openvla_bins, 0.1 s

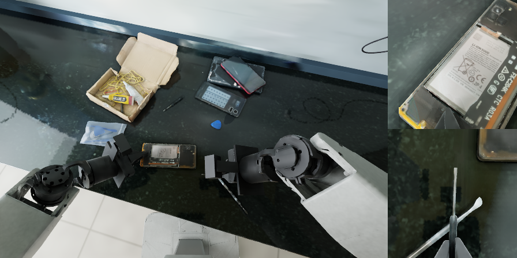R 80 116 458, -43 34 83, -1 -93 37, 4. L -142 73 513, 66 -19 72, 56 76 -32, 0. Camera 524, 0 -38 -93

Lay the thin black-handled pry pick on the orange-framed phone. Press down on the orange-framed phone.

118 122 130 129 127 129 0 128 128 128 128 128 128 0
